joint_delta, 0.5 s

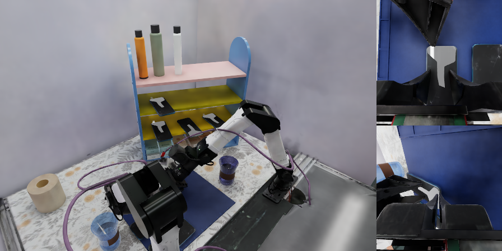R joints 48 115 67 1 -11 60, 282 102 27, 32 62 -72, -1 -76 -65, 1. L joints -5 94 48 -38 49 82, 262 175 29, 0 -76 -65, -100 0 0, 39. Camera -201 457 750, 60 -59 -54, -70 -71 0

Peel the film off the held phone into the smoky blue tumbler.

R486421517417487486499 L497524484512447497499
